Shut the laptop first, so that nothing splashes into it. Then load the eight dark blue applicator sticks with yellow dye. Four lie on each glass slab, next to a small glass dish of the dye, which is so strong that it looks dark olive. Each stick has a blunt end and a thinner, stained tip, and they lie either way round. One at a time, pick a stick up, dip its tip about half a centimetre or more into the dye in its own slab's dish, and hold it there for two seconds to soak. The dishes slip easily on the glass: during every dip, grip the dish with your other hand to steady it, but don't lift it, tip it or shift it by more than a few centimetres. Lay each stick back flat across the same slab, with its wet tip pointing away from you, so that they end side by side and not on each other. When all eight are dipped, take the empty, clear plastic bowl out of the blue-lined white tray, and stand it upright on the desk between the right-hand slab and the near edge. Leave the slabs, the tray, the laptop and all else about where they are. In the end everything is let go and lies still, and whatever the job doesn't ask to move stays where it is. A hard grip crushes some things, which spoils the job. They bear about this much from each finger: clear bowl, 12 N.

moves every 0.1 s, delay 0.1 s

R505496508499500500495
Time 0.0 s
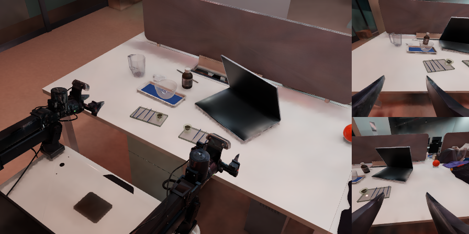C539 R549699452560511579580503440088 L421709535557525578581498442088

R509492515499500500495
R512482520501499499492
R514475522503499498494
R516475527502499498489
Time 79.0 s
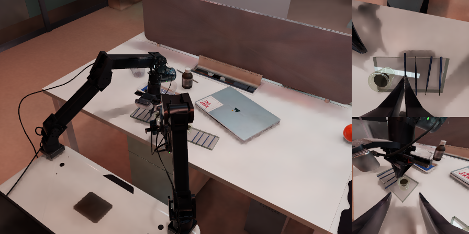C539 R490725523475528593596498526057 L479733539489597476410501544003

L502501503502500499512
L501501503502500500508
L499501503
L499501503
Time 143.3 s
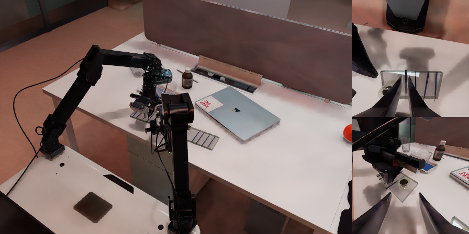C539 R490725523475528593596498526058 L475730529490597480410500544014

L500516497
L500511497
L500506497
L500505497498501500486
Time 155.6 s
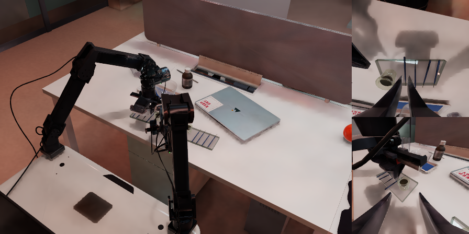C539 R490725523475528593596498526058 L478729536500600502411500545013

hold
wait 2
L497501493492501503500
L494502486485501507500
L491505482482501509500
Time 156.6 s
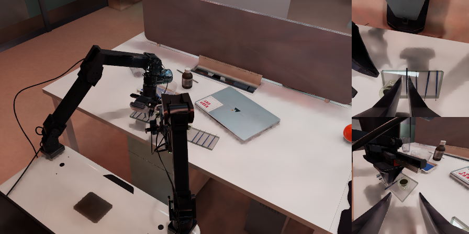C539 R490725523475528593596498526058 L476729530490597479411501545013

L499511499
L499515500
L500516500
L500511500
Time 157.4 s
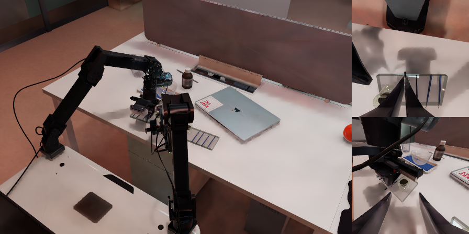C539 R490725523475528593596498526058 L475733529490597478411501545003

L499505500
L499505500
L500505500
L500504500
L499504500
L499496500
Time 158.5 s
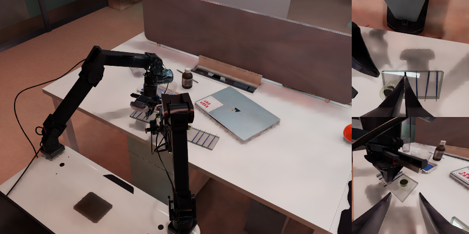C539 R490725523475528593596498526058 L476729529489597478411501545002

L498492500
L498492500
L499493500
L499493500
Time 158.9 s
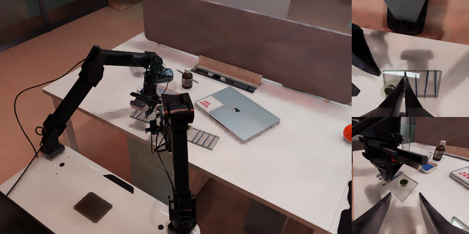C539 R490725523475528593596498526058 L476727529489597478411500545002

L499494500
L500496500
hold
hold
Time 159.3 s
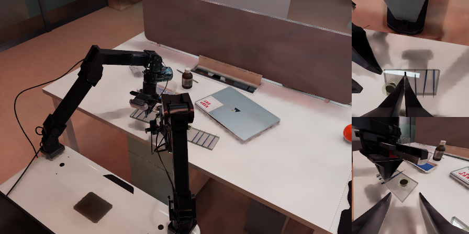C539 R490725523475528593596498526058 L475726529489597478411500545002

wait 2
L500509503
L501518505
L501522504
L500522502
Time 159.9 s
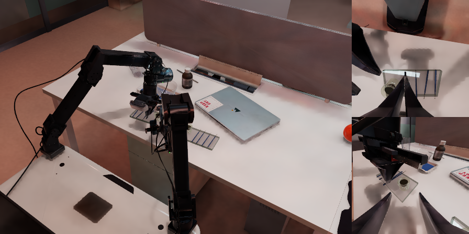C539 R490725523475528593596498526058 L476728530490597479411501545002

L500514502
L500508502
L500505501499500500514
L499505501499500500512
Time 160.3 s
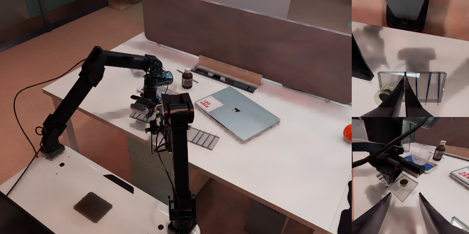C539 R490725523475528593596498526058 L476732530490597479411501545004

L499505500499500500508
L500504499
L500503499
L500502500
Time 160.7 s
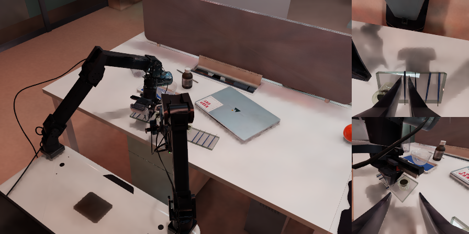C539 R490725523475528593596498526058 L475733531490597478411500545013

L500492500
L500482499
L502482503505500497500
L503488506510500495500
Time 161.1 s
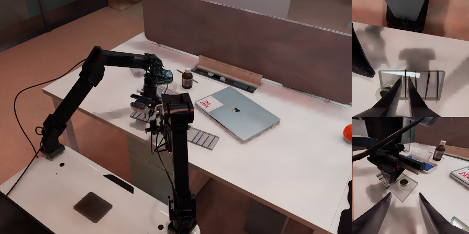C539 R490725523475528593596498526058 L476730531490597478411501545013

L505493510513499494500
L504496507509499496500
L504499507508499496500
L503500508510499496500
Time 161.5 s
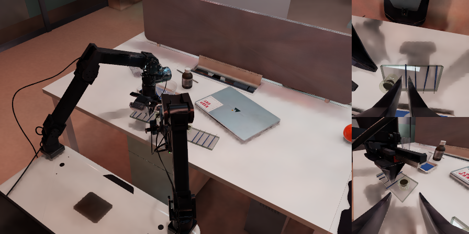C539 R490725523475528593596498526058 L477728532496599489411501545013

L505500509512500495500
L506499509510500495500
L504498506506499497500
L502497504503499498500
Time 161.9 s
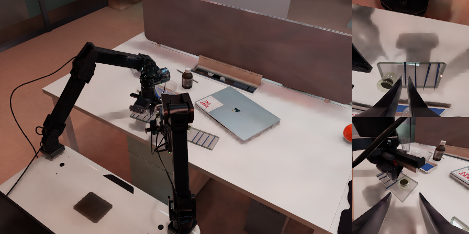C539 R490725523475528593596498526058 L477730534500600499411500546013

L501496503
L501496502
L501497502
L501497502
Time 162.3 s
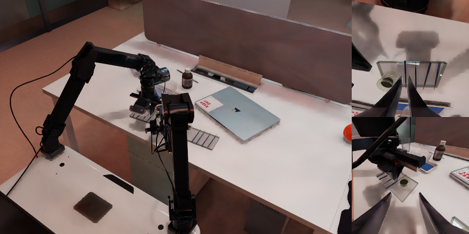C539 R490725523475528593596498526058 L478729535501600500411501546013

hold
hold
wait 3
L503501504493500504500
L505502507485501508500
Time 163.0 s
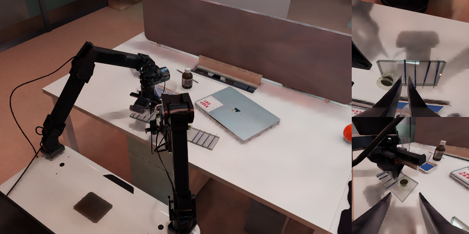C539 R490725523475528593596498526058 L479728535501600500411501545013

L502506505481501510500
L496507502480502511500
L496504497487502507500
L494503492493501504500
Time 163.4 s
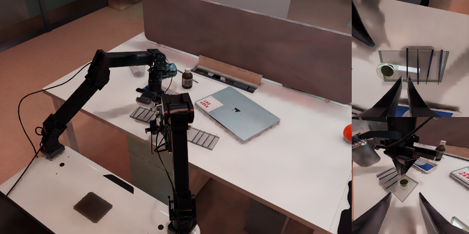C539 R490725523475528593596498526058 L481729540492598483411501545013

L497506494496501502500
L500511496
L499514497
L499516497
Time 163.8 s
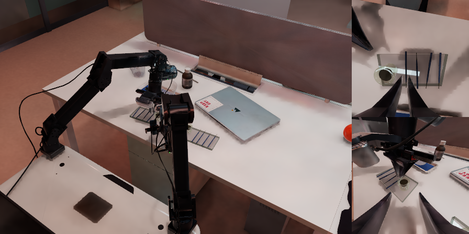C539 R490725523475528593596498526058 L480731539490597480411500546013

L499512497
L500506498
L500506498498500500487
L500506498498500500487
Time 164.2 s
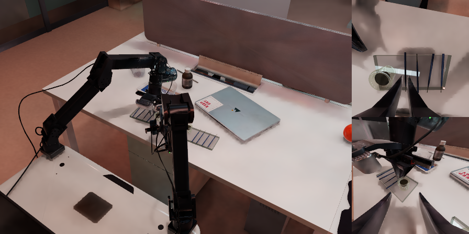C539 R490725523475528593596498526058 L480733539490597479411500546008

L500506497
L499506498
L500505498
L500505498
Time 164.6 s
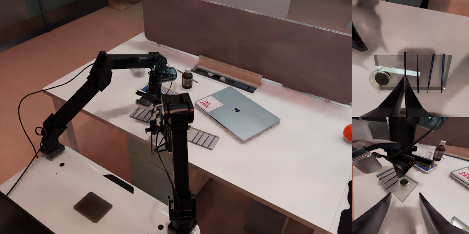C539 R490725523475528593596498526058 L480733539490597479411501545002

L500505498
L500505498
L500496498
L500487498
L499480498
L499473498
L498480498
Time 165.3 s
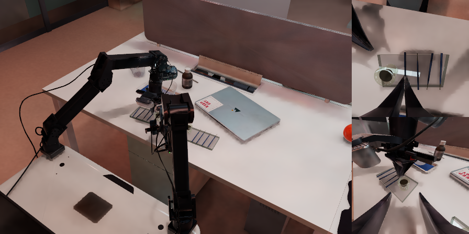C539 R490725523475528593596498526058 L481730539490597478411501546003

L497490498
L498495498
L499495499
L499495499
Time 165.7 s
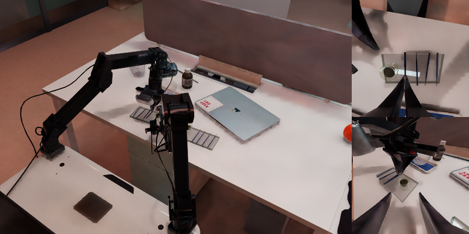C539 R490725523475528593596498526058 L481727539489597478411501546003

L499495499
L499496499
L500496499
L500497500
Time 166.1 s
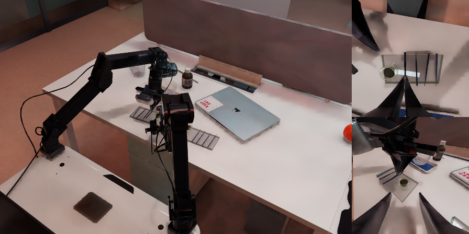C539 R490725523475528593596498526058 L480727539489597478411500546003

L500497500
L500497500
hold
hold
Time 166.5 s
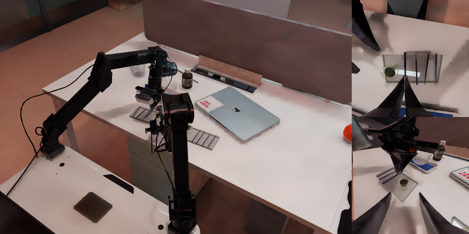C539 R490725523475528593596498526058 L480726539489597478411501546003

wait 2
L499510501
L498519502500499500498
L500521503
L502516503
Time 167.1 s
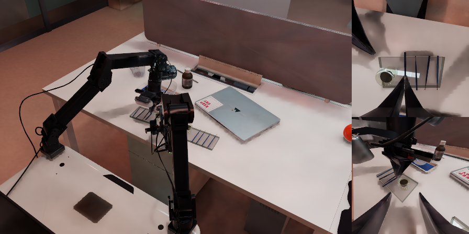C539 R490725523475528593596498526058 L479730538488597477411500546003

L503508503
L502503502
L501502502501499499514
L501501502501499499512
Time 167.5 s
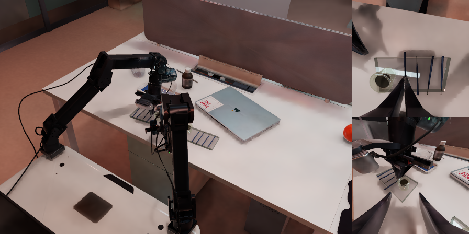C539 R490725523475528593596498526058 L480733538489597477411501545004

L501502502501499500508
L500502502
L500502503
L500502502
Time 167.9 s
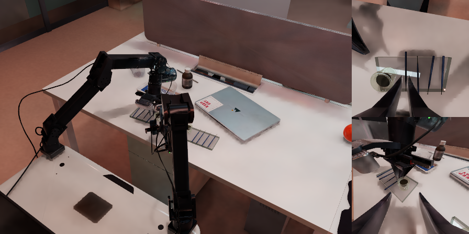C539 R490725523475528593596498526058 L480733538490597478411501545013

L499489500501500500500
L499476499502500500500
L497480496507500497500
L496489495510500495500
